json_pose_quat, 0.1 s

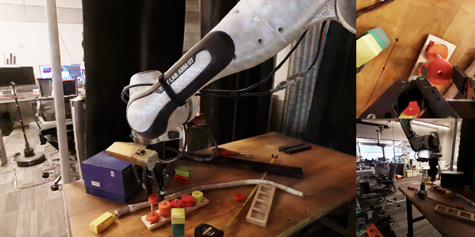R 599 132 86, -2 0 -100, 98 21 -2, 35. Camera 121 479 461, 71 -66 -25, -69 -73 -3
{"arm": {"position": [0.599, 0.132, 0.086], "rotation": [0.006, -0.627, -0.779, 0.008], "gripper": 0.035}}

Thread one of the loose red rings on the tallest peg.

{"arm": {"position": [0.600, 0.138, 0.078], "rotation": [0.001, -0.633, -0.774, 0.001], "gripper": 0.000}}
